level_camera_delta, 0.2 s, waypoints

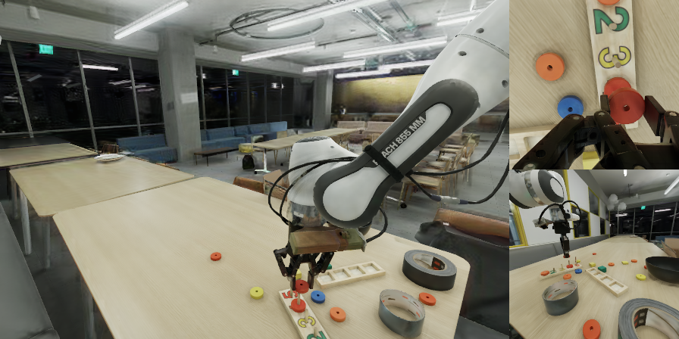R 105 410 499, -2 100 0, -99 -2 -15, 36. Camera 500, 0 25 97, 100 2 0

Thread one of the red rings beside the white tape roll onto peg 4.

R497508508500499497464
